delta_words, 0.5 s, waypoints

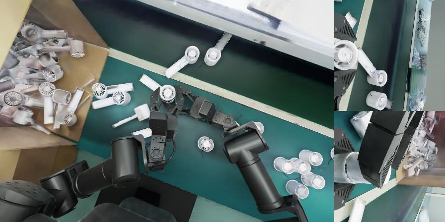R -2 727 116, -83 39 40, 43 0 90, 56. L -3 647 119, 7 53 85, 100 0 -8, 56. Camera 758, -1 100 8, 100 1 0

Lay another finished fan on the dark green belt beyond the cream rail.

R right 0 tipright 1 close 40 L down 18 tipaway 0 close 41
